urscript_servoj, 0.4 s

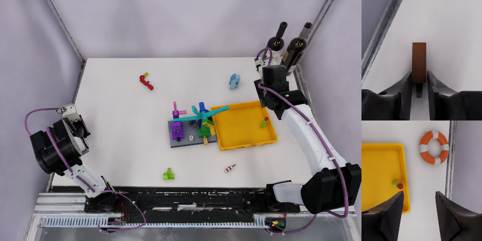R joints 11 75 68 -38 25 -12, 344 -311 234, 71 -28 -64, 4 -90 43, 45. L joints 34 100 26 44 11 7, 333 495 20, 81 31 -50, 36 -93 0, 15. Camera -170 12 970, 49 3 -87, 1 -100 -3
servoj([0.1962, 1.3044, 1.1908, -0.6704, 0.4323, -0.2057]) # right
rq_move(120) # right
servoj([0.5924, 1.7537, 0.4586, 0.7667, 0.1939, 0.1265]) # left
rq_move(208) # left

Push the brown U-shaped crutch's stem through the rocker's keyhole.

rq_move(95) # right
servoj([0.4885, 1.5831, 0.5290, 0.6075, 0.2945, 0.1397]) # left
rq_move(255) # left
